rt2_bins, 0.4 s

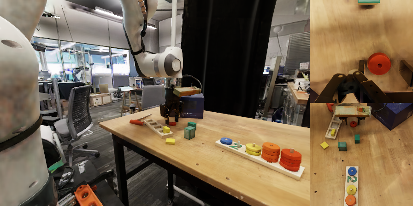R 552 159 18, -1 0 -100, -100 6 1, 54. Camera 64 -299 254, 62 75 -21, 77 -64 -2

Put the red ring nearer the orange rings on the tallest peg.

0 128 128 128 128 128 128 87
